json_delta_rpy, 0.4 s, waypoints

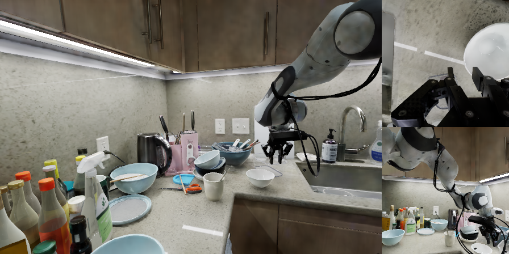R 611 -342 275, 12 -16 -98, 62 78 -5, 35. Camera 172 470 585, 79 -59 -16, -60 -80 -4

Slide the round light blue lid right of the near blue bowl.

{"arm": {"position": {"x": 65.6, "y": 165.6, "z": 38.9}, "rotation": {"roll": -2.8, "pitch": -7.4, "yaw": 9.6}}}
